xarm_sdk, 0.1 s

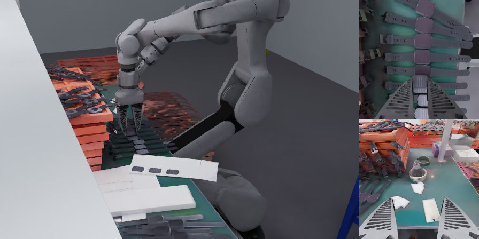R 190 -288 123, 75 -1 -66, -1 -100 0, 119. L 285 93 39, 0 0 -100, -100 0 0, 37. Base. Camera 741 1809 813, -33 -86 -38, -93 36 0
right.set_servo_cartesian([190.1, -287.8, 122.7, 179.7, -48.8, -0.1])
right.set_gripper_position(841)
left.set_servo_cartesian([285.2, 93.2, 39.5, -179.8, 0.0, -90.2])
left.set_gripper_position(259)
base.move(0.0, 0.0, 0.0)

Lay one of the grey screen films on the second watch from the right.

right.set_servo_cartesian([190.2, -287.9, 122.9, 179.6, -48.9, -0.1])
left.set_servo_cartesian([284.8, 90.9, 40.0, -179.8, -0.1, -90.4])
left.set_gripper_position(231)
base.move(-0.1, 0.1, 0.0)
